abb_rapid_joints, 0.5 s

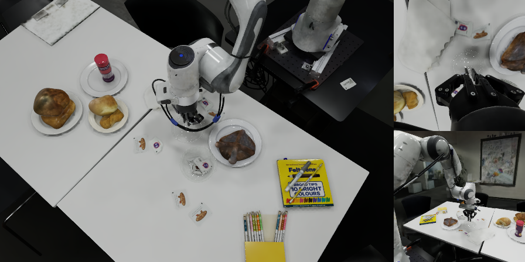R joints -15 37 8 -111 -7 147 -10, 604 -75 59, -2 2 -100, -9 100 2, 17. Camera 960 333 1037, -32 -33 -89, -72 70 0
MoveAbsJ [-15.3,36.9,8.0,-111.5,-6.7,147.3,-9.5], vmax, fine, tool0;
g_MoveTo 17.0;

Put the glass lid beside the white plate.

MoveAbsJ [-14.8,36.7,7.3,-112.2,-7.6,149.1,-9.2], vmax, fine, tool0;
g_MoveTo 0.0;
